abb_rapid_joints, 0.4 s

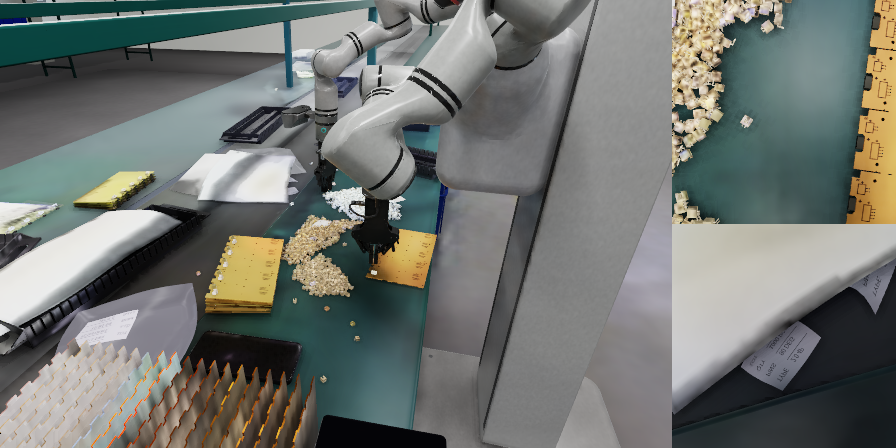R joints 60 82 -151 -65 -95 -64 235, 361 -225 11, 0 0 -100, -27 -96 0, 16. L joints -35 -107 137 118 138 105 -180, 169 120 32, 0 1 -100, -99 -11 -1, 4. Camera 66 803 479, 22 -85 -48, -97 -25 0
T_ROB_R: MoveAbsJ [59.5,82.3,-151.3,-64.7,-95.1,-64.0,235.1], vmax, fine, tool0;
T_ROB_R: g_MoveTo 15.8;
T_ROB_L: MoveAbsJ [-35.1,-106.5,137.2,117.8,138.1,105.4,-179.5], vmax, fine, tool0;
T_ROB_L: g_MoveTo 4.2;

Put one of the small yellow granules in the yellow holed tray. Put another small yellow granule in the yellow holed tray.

T_ROB_R: MoveAbsJ [59.5,82.6,-151.3,-63.9,-95.0,-63.9,234.4], vmax, fine, tool0;
T_ROB_R: g_MoveTo 0.0;
T_ROB_L: MoveAbsJ [-33.6,-106.6,139.5,115.1,140.1,101.8,-178.1], vmax, fine, tool0;
T_ROB_L: g_MoveTo 0.0;
